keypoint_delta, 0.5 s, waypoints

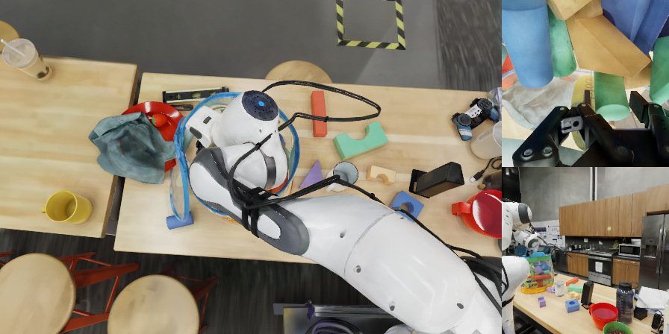R -131 807 209, -44 89 -11, 17 -4 -98, 53. Camera 992, 0 97 26, 100 0 0

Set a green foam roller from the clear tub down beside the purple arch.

R498502500509498448491503552
